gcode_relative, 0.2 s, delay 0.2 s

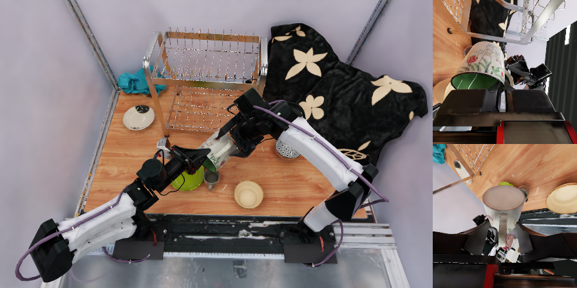R 229 -8 256, 28 42 -86, -57 -65 -50, 66. L 207 59 251, 75 -66 0, 11 13 99, 7. Camera -178 7 942, 51 2 -86, 2 -100 -2

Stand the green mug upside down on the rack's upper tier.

T1 G91 G1 X-0.4 Y-0.9 Z0.8 A0.4 B-0.1 C0.0 S12.2
T2 G91 G1 X0.0 Y0.0 Z0.0 A0.2 B-0.1 C0.0 S0.0
